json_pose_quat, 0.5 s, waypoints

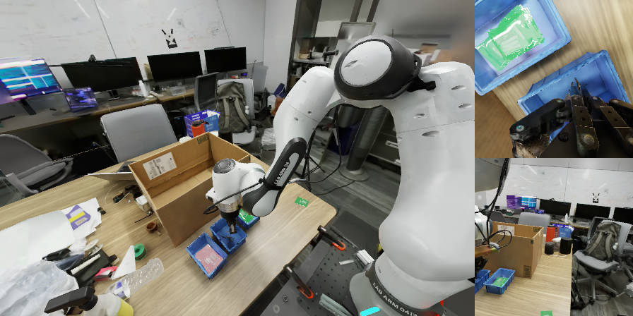R 460 184 66, -1 -1 -100, -88 47 0, 3. Camera 99 395 738, 65 -47 -59, -62 -79 -5
{"arm": {"position": [0.460, 0.184, 0.066], "rotation": [0.006, 0.513, -0.858, 0.000], "gripper": 0.003}}

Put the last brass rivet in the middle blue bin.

{"arm": {"position": [0.468, 0.190, 0.038], "rotation": [0.004, 0.524, -0.852, -0.002], "gripper": 0.000}}
